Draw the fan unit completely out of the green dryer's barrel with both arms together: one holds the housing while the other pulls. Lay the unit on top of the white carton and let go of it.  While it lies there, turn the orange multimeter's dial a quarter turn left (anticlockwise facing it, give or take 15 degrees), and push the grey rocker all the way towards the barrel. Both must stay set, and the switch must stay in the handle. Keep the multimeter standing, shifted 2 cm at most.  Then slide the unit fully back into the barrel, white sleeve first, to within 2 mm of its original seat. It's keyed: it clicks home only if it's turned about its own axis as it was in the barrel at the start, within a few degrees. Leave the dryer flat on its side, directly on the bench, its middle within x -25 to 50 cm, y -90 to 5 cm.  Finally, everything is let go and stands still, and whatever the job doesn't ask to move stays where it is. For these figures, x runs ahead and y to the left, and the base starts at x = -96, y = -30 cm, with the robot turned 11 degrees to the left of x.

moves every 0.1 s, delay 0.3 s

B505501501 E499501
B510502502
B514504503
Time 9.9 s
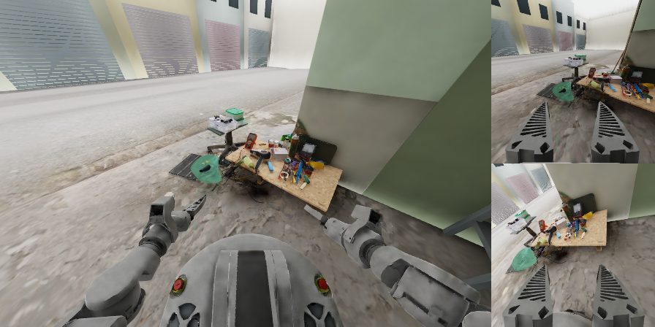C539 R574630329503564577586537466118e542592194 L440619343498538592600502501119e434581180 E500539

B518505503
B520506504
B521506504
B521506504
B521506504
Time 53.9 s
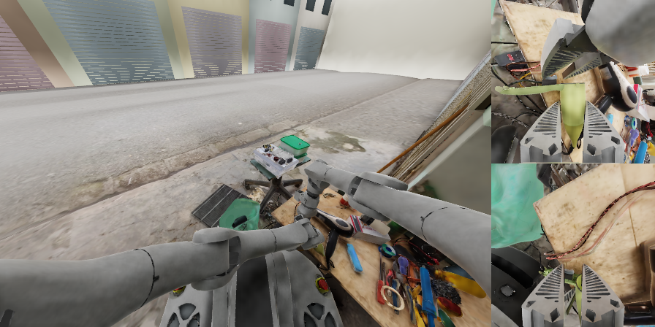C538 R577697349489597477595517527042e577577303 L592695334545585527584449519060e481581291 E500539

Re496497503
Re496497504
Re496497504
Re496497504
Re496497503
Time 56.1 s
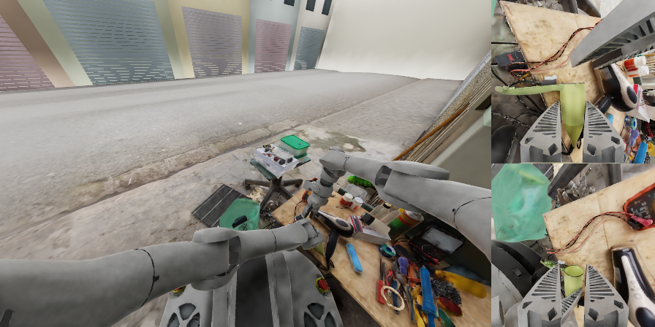C538 R589680356483597481590523537060e595568302 L592695334545585528584449519060e481581291 E500539

R563484498509495499500
R564487494509495498500
R564489492509495497500
R563492490509495497500
R563493490509495497500
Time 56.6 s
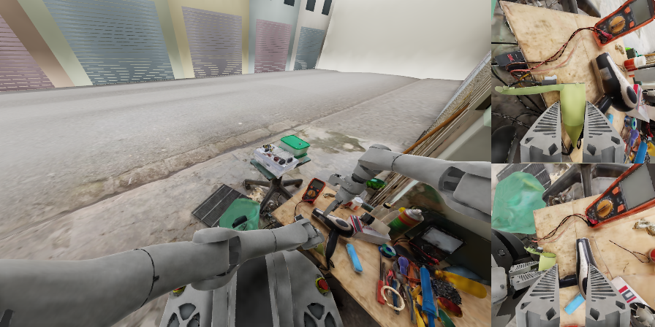C538 R618670359483598495585517550069e615559289 L592695334545585528584449519060e481581291 E500539

R563493489510495496500
R562492489511496495500
R552493489510496495500
R542494489509497496500
R528496491506498497500
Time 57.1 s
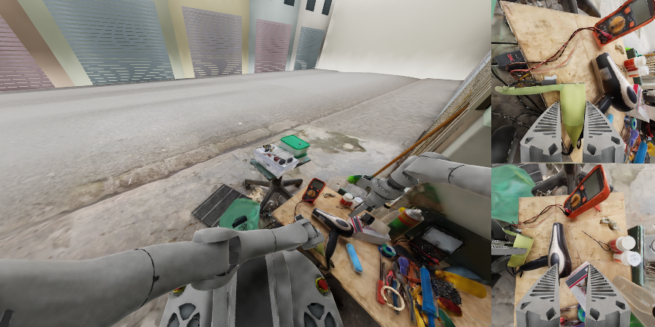C538 R649665356488599512580502559069e626554274 L592695334545585528584449519060e481581291 E500539

R519498493503499498500
R507500496
R503501497
R500501498
R499501499
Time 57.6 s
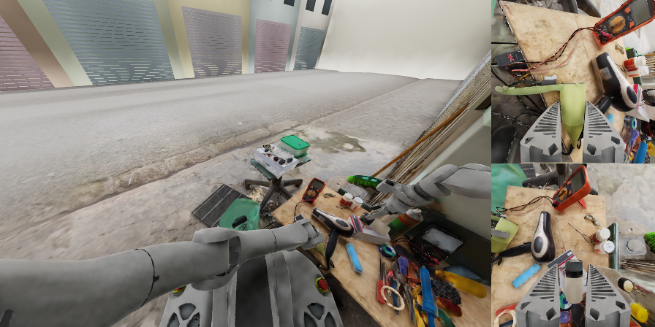C538 R665662353493597523578490562069e630551264 L592695334545585528584449519060e481581291 E500539

R499501499
R499501499
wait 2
R499509501
R499516504501500501500
R498522505
R499524504
R498521504
R497518504
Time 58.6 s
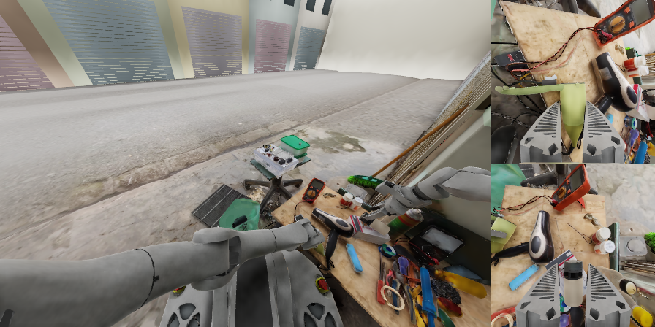C538 R665666354493597524578490562069e629553265 L592695334545585528584449519060e481581291 E500539

R498515503
R498514502
R499509501500500500495
R499504500500500500495
R500501499500500500495
